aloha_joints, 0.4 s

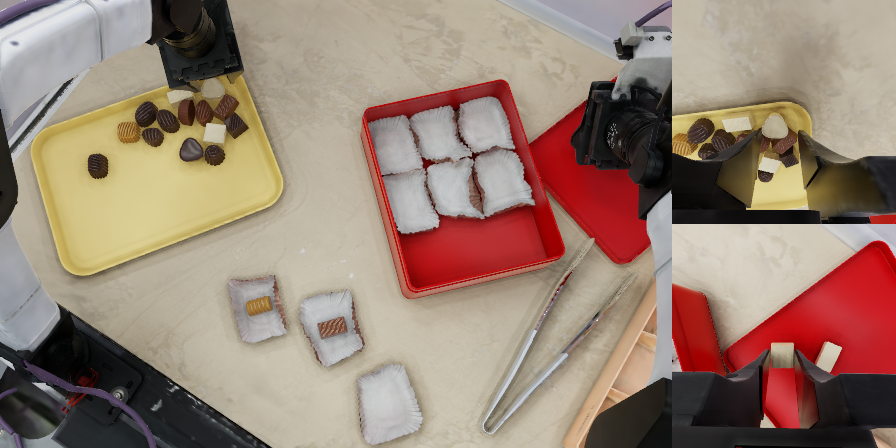R joints 15 144 127 -31 -13 -14, 594 -115 46, 56 38 -73, 55 -83 -1, 26. L joints 5 111 81 -41 -13 -39, 403 356 45, 26 24 -93, 72 -69 2, 43. Camera 153 -2 751, 22 14 -96, 53 -85 0
[0.086, 1.937, 1.409, -0.724, -0.224, -0.687, 0.50, 0.256, 2.518, 2.218, -0.535, -0.226, -0.244, 0.30]

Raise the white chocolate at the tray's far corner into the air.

[0.089, 1.973, 1.413, -0.743, -0.232, -0.712, 0.51, 0.256, 2.531, 2.181, -0.473, -0.231, -0.246, 0.17]
